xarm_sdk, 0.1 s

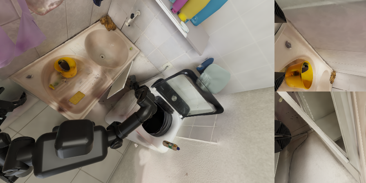R 475 -550 -12, 55 -20 -81, 27 -88 40, 0. L 370 319 100, 92 -29 -25, -29 -96 4, 94. Camera 143 4 1044, 18 -49 -85, -11 -87 48
right.set_servo_cartesian([474.7, -550.4, -12.3, 154.1, -25.3, 28.6])
right.set_gripper_position(0)
left.set_servo_cartesian([369.6, 319.1, 100.4, 171.3, -75.1, -8.6])
left.set_gripper_position(850)

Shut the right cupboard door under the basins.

right.set_servo_cartesian([455.1, -542.9, -77.4, 163.9, -23.8, 22.5])
